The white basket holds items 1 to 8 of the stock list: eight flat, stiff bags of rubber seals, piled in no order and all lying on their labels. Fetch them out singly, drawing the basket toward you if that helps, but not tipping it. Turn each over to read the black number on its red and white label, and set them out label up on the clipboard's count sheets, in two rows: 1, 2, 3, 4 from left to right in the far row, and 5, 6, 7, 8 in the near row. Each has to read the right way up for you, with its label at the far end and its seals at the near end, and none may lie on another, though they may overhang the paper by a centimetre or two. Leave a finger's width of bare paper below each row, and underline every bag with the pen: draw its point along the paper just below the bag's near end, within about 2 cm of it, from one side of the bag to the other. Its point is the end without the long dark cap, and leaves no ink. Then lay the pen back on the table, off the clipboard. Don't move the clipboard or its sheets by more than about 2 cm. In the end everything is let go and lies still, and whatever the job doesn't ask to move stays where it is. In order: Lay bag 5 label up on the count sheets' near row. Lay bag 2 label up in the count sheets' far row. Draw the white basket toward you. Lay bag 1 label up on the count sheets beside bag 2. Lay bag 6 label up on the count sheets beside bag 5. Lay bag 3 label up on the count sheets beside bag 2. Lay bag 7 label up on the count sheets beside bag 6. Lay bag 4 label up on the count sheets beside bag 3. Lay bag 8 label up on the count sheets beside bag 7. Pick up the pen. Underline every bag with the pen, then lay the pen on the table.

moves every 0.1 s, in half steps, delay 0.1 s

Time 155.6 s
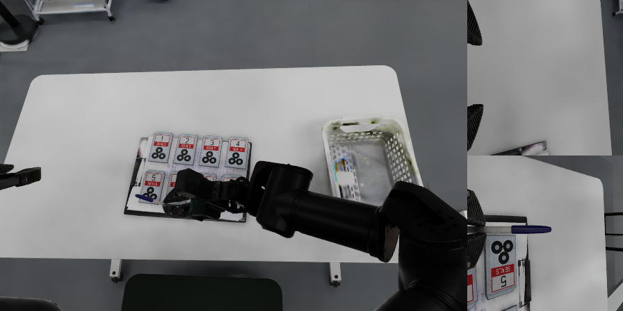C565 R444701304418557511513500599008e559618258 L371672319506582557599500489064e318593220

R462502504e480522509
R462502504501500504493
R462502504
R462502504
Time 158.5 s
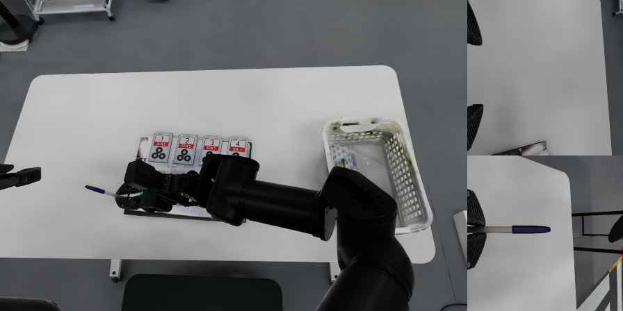C565 R419695309413548511513500599008e545626267 L371672319506582557599500489064e318593220

R564498523
R566500524
R570502525
R569504526
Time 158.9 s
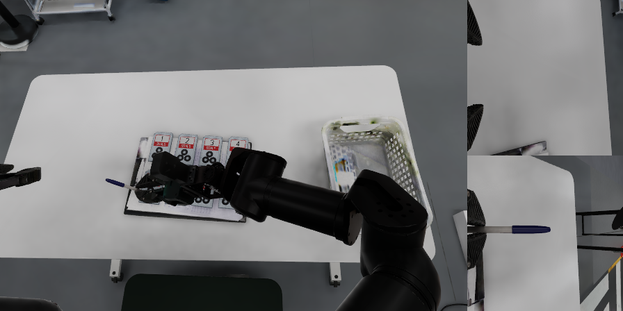C565 R432695313413548511512501599008e552622263 L371672319506582557599500489064e318593220

R567504526501502496493
R569502526
R566502524
R568504524
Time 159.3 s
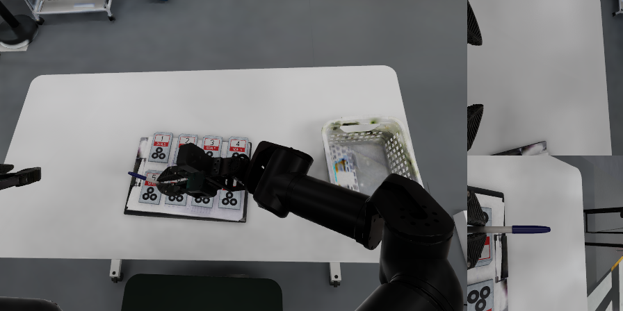C565 R445695317414549511513500599008e557620260 L371672319506582557599500489064e318593220

R570502525
R567504526
R567502526
R570502525
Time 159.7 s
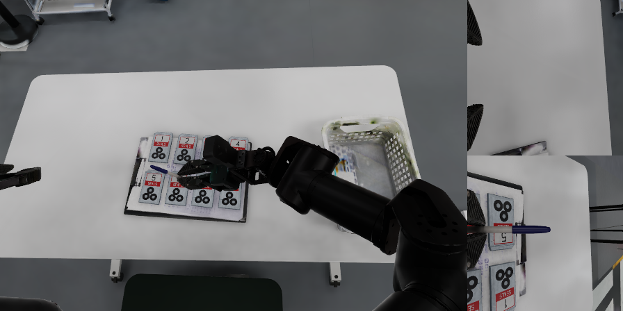C565 R457695321414549511512500599008e560618257 L371672319506582557599500489064e318593220

R569504526499502496493
R568504524
R566500522
R564500525
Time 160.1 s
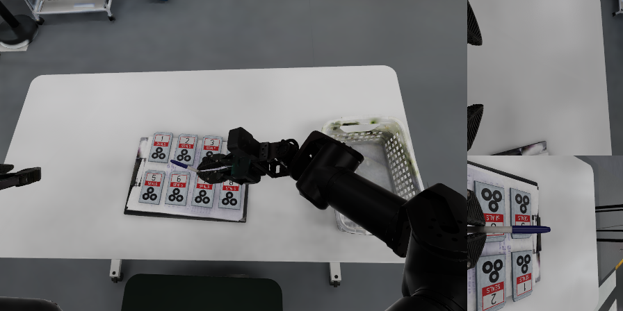C565 R470696325414550510512501599008e562617256 L371672319506582557599500489064e318593220

R539500517
R530502513
R532502510
R532502512
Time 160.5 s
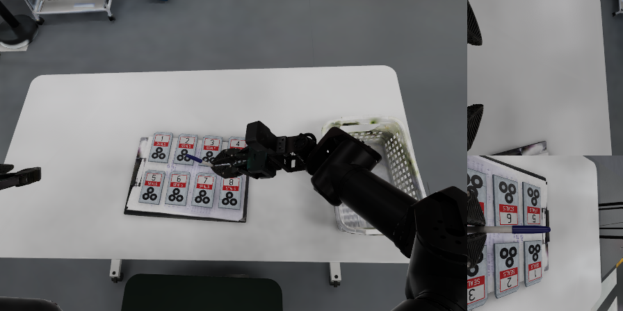C565 R477696327414551511513500599008e562616255 L371672319506582557599500489064e318593220

R525500510
R520500507
R520500505
R518502506
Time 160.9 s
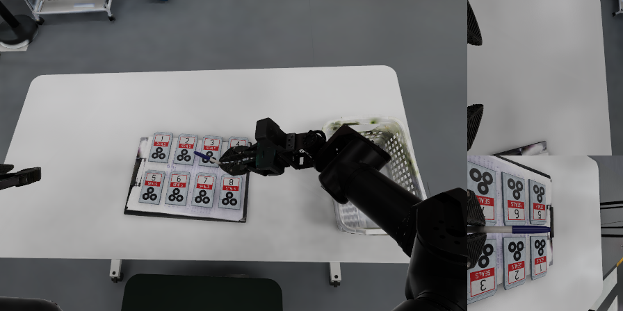C565 R481696329414551511513500599008e562617255 L371672319506582557599500489064e318593220

R518502508
R516500506
R509500504
R505500503
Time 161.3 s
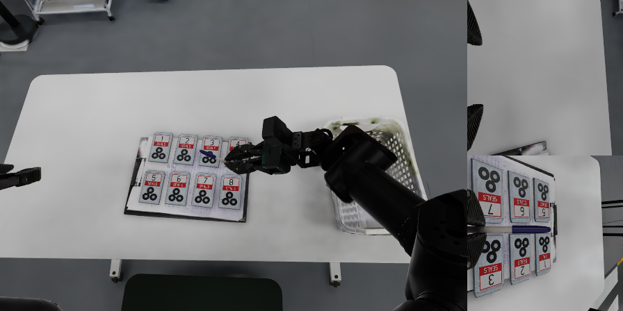C565 R485696330415551511513500599008e563617255 L371672319506582557599500489064e318593220

hold
hold
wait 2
R498510499501500498493
R498522499
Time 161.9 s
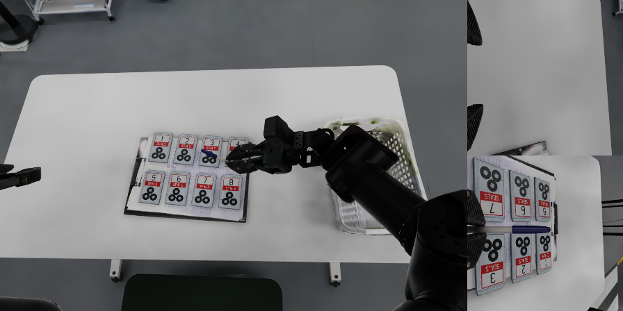C565 R485696330415551512513500599008e562617255 L371672319506582557599500489064e318593220

R496524499
R495524497
R496514499500500506493
R496510499502500514493
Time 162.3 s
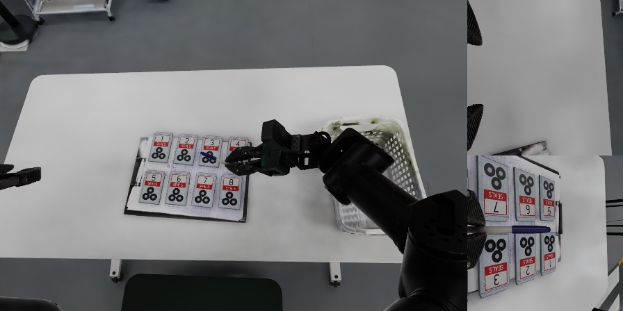C565 R484700330414550512513500599008e560620256 L371672319506582557599500489064e318593220

R492508502502500514493
R486508502501500510493
R474502503500500506493
R468504502499500504493
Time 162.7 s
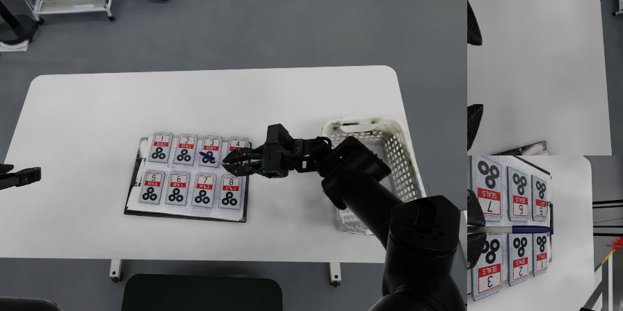C565 R481701331410543512513500599008e557624257 L371672319506582557599500489064e318593220

R462502504
R459502502500500502493
R461502502
R461500502501500504493
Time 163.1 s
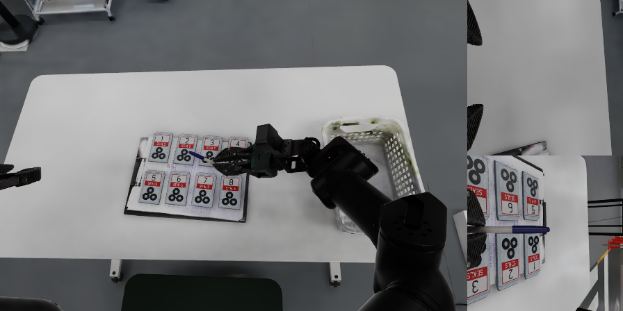C565 R475701331410541512514500599008e555626258 L371672319506582557599500489064e318593220

R461500502
R459502502
R459502502499500502493
R459500500
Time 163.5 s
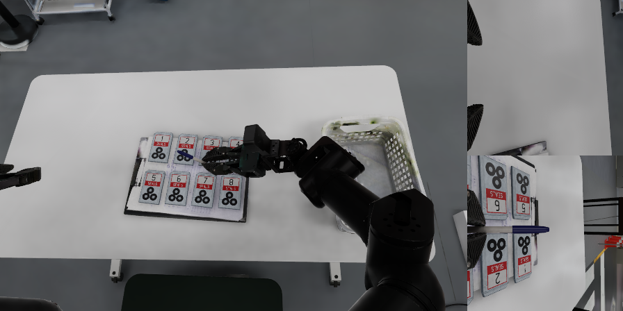C565 R468701332409539513514500599008e552627259 L371672319506582557599500489064e318593220

R461500502501500504493
R461500502
R461502502
R462502504500500502493
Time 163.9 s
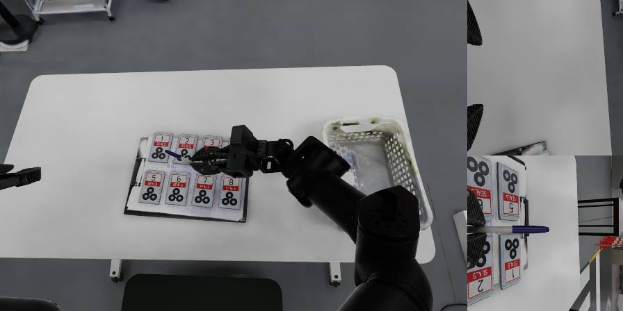C565 R460701333408537513514500599008e549629261 L371672319506582557599500489064e318593220

R459500502
R460502504501498504493
R464502503
R462502504499500502493
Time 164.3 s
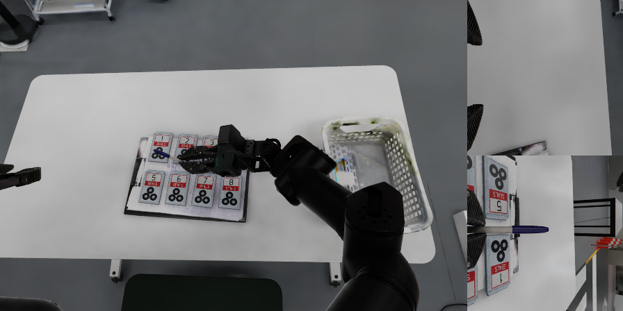C565 R451701333407535512513499599008e544631263 L371672319506582557599500489064e318593220

R462502504499502502493
R462502504
R464502503500500502493
R464502503
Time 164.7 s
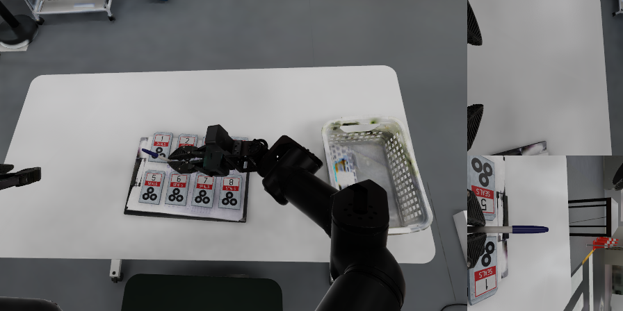C565 R445701334407534513514500599008e541632265 L371672319506582557599500489064e318593220

R462502504501500504493
R462502504
R462502504
R462502504500500502493
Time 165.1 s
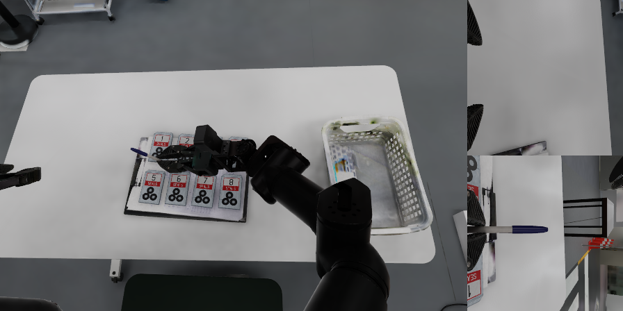C565 R437701335406531513513500599008e536634266 L371672319506582557599500489064e318593220

R464502503
R464502503501500504493
R462502504
R462502504
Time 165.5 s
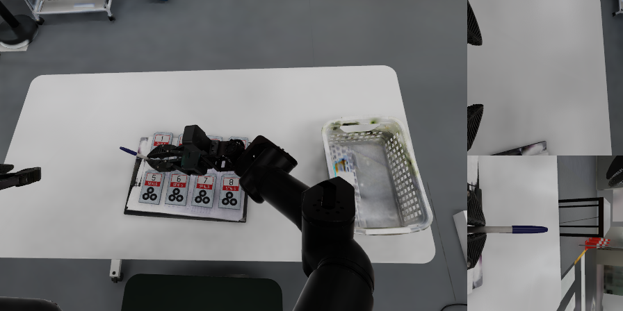C565 R429701336405529513513499599008e529636268 L371672319506582557599500489064e318593220

R462502504499500502493
R462502506
R462502504501500504493
R461502502
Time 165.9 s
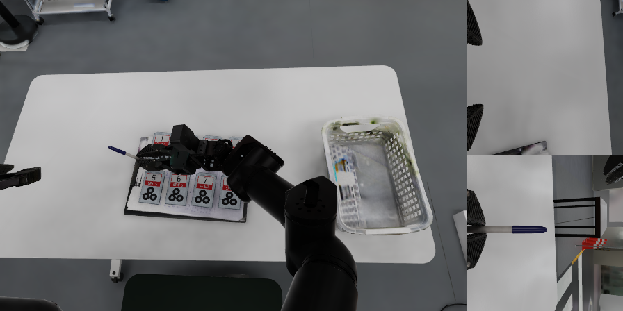C565 R421701337405527513513500599008e523638269 L371672319506582557599500489064e318593220

R463502501
R464502503500500502493
R478502504
R485502500
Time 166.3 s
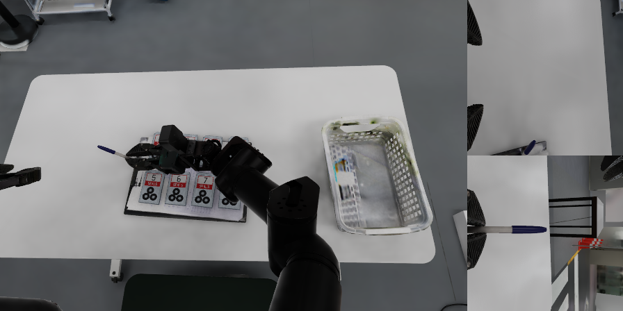C565 R415701337404526513513499599008e518639269 L371672319506582557599500489064e318593220

R488502501
R500484498
R515466496
R519474501
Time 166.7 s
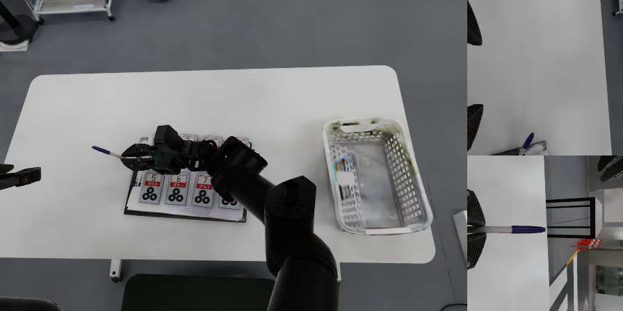C565 R414698336404526513513500599008e518638270 L371672319506582557599500489064e318593220

R511492503
hold
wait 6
R529492493501494498493
R556484484502488493493
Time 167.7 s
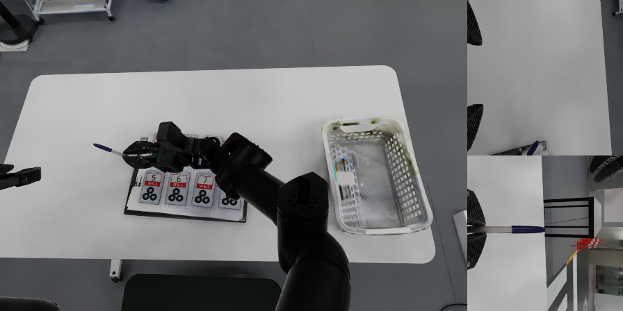C565 R417696335404526511511500599008e524636270 L371672319506582557599500489064e318593220

R548488494502494493493
R547494490504490493493
R554502476507482488493
R570502482509482485493
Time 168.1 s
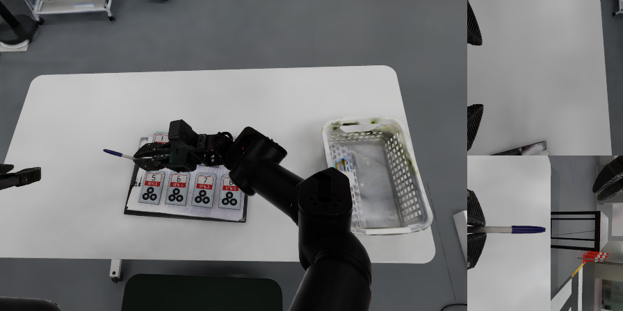C565 R428696332405532504503496600008e531632270 L371672319506582557599500489064e318593220

R570500482507480486493
R569502478507478486493
R566504483507482486493
R568506485507482486493
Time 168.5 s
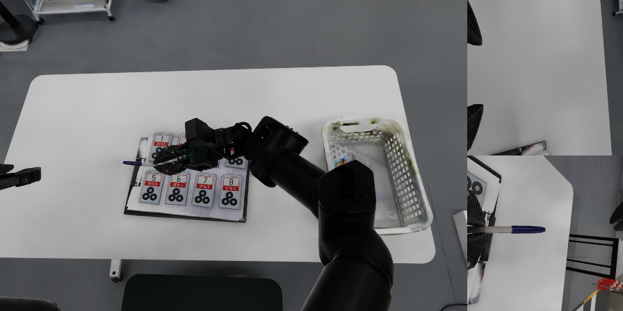C565 R440696328409541493489493599008e537628270 L371672319506582557599500489064e318593220

R569506480509478485493
R566506485507482486493
R568506485507482486493
R572506482509480485493
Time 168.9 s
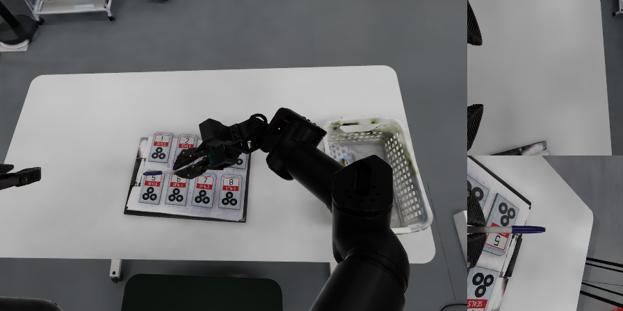C565 R453697324415550482474490596008e541624270 L371672319506582557599500489064e318593220

R566504485507482486493
R568504485507482486493
R570506482509480485493
R568506483507482486493
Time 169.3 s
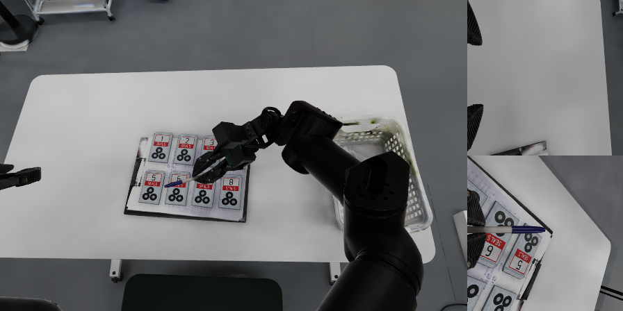C565 R468699319425560473458489590008e545620270 L371672319506582557599500489064e318593220

R568506483507480486493
R572506482507478486493
R568506485507482486493
R568506485507482486493
